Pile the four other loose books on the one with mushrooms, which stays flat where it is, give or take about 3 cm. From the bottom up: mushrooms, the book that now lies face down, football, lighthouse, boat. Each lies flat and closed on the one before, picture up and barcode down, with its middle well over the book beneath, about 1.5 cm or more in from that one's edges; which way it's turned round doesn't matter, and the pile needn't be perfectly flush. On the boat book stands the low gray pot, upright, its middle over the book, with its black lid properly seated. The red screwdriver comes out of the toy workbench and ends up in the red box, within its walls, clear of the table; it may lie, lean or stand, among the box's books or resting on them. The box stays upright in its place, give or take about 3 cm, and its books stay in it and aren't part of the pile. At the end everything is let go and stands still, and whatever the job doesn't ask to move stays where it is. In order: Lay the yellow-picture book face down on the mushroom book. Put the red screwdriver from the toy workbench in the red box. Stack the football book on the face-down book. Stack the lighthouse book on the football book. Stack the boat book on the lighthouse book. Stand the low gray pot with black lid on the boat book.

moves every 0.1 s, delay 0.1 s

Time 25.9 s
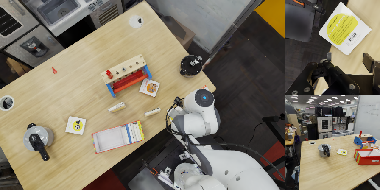C580 R557749281500600500418500558063e574618184

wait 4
R501501501e499500503
R503502499498499500500e498500503
R506503497497498501500e497499504
R510504495495496501500e495499505
R513506493494494502500e493499507
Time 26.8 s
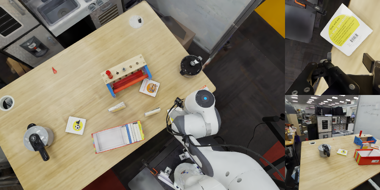C580 R558749279500600499418501557063e574618183

R514508491492493504500e491499510
R515509490491491506500e489498513
R515510489490490507500e488498516
R515510488490489509500e488499518
R514509488490488511500e488499520
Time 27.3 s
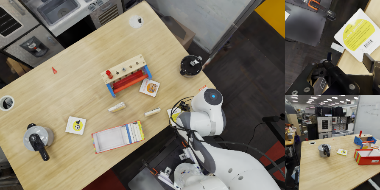C580 R565752273496599488413502549063e572617184

R513509487490487514500e489499522
R511508487491487516500e490499524
R508508488492486518500e491500526
R505507489494486520500e493500527
R501506491496486522500e495501528
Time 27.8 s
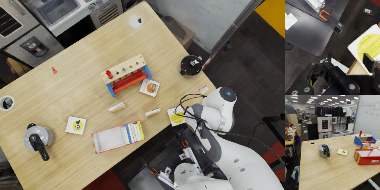C580 R569755265481595475407491536063e569617188

R499505493498487524500e497502529
R497503496501487526500e499502529
R495501499504488527500e502503529
R493500502506489527500e504503528
R492498506509490527500e506504527
